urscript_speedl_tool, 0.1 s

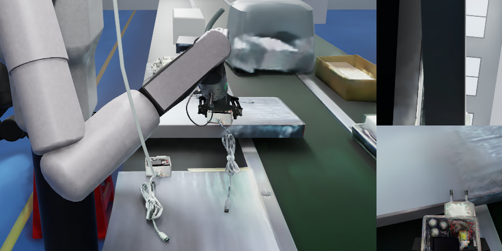R 78 369 1027, 16 68 71, 98 -1 -21, 59. L -187 446 1118, 100 1 1, 0 -99 12, 38. Camera 506, 0 36 93, 100 0 0

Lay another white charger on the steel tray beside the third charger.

speedl(in_tool([0.078, -0.061, 0.093, 0.04, -0.01, -0.10]), a=5) # right
rq_move(91) # right
speedl(in_tool([0.014, -0.067, -0.014, 0.02, -0.03, 0.19]), a=5) # left
rq_move(255) # left
